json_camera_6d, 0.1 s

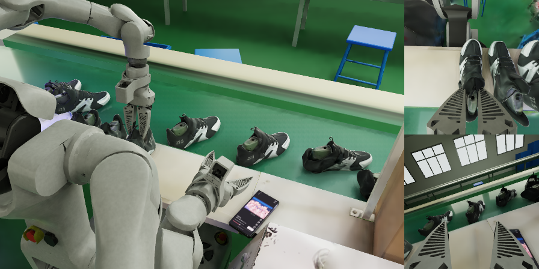R 81 93 988, 39 -26 88, 82 53 -20, 119. L -216 1 1160, -8 89 46, -93 -23 28, 29. Camera 833, 0 -77 -64
{"right": {"position": [0.081, 0.093, 0.988], "rotation": [0.420, -0.804, -0.422, 0.821, 0.534, -0.201], "gripper": 0.119}, "left": {"position": [-0.216, 0.001, 1.160], "rotation": [-0.352, 0.403, -0.845, -0.932, -0.232, 0.277], "gripper": 0.029}}

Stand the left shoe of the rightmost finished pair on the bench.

{"right": {"position": [0.081, 0.093, 0.988], "rotation": [0.420, -0.804, -0.422, 0.821, 0.534, -0.201], "gripper": 0.119}, "left": {"position": [-0.213, 0.001, 1.158], "rotation": [-0.364, 0.404, -0.839, -0.928, -0.238, 0.287], "gripper": 0.012}}
